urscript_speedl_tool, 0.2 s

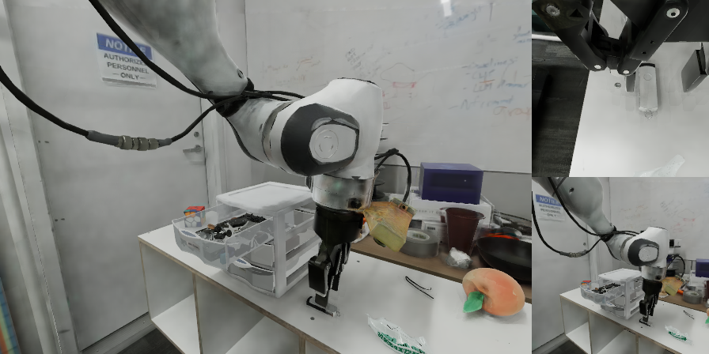R 100 285 378, -8 100 5, 59 1 81, 48. Camera 318, -1 19 98, 100 4 0

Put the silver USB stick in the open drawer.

speedl(in_tool([0.002, -0.001, 0.026, -0.02, -0.11, 0.06]), a=5)
rq_move(115)
